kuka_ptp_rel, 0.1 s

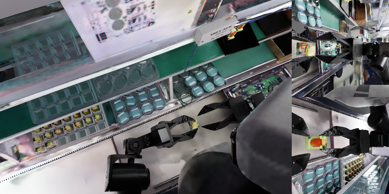R joints 59 -65 -20 -153 -22 15 37, 181 -73 203, 11 83 -54, 99 -9 5, 40. L joints 30 27 -10 -143 -3 17 -70, 179 -30 214, -5 -96 -29, -100 7 -5, 31. Camera 163 171 852, 28 -11 -95, -38 -93 0

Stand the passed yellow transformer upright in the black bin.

R: PTP_REL {A1 -0.02, A2 0.06, A3 -0.02, A4 0.07, A5 -0.04, A6 -0.04, A7 -0.04}
R: GRIP(40.6)
L: GRIP(18.2)
